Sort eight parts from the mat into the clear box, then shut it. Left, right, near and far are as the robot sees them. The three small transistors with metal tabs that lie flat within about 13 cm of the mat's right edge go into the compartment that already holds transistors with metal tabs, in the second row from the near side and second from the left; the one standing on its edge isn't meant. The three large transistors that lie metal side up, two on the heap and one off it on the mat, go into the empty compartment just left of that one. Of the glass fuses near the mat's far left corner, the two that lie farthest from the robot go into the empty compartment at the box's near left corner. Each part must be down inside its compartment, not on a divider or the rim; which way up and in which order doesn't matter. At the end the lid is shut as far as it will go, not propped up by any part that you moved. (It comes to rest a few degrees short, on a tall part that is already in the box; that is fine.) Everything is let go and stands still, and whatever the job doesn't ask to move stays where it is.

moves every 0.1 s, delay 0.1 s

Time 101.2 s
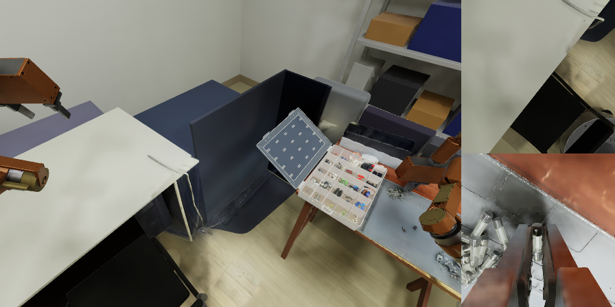C546 R675678373500600501599500486003e625622307 L389584362502594534600498497084e366596328 E500545

R490472500
R488473500
R493485501
R498496501e504500499
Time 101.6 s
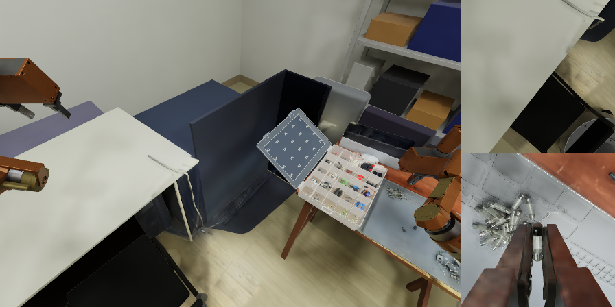C546 R671667374500600501599500486003e623621308 L389584362502594534600498497084e366596328 E500545

Re505501498
hold
hold
hold
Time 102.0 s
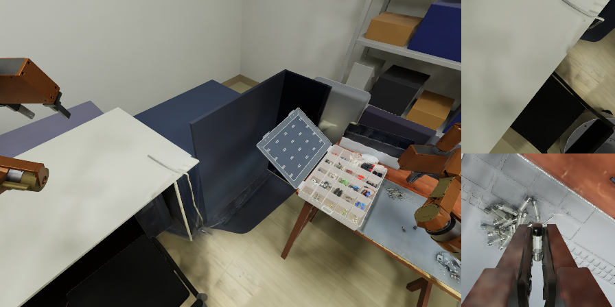C546 R671667374500600501599500486003e623621308 L389584362502594534600498497084e366596328 E500545

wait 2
R495499502500498500500e499501500
R480497509501493499500e494503499
R459494516501488499500e488506498
R437492520502482499500e482508496
R419492519502477499500e478510494
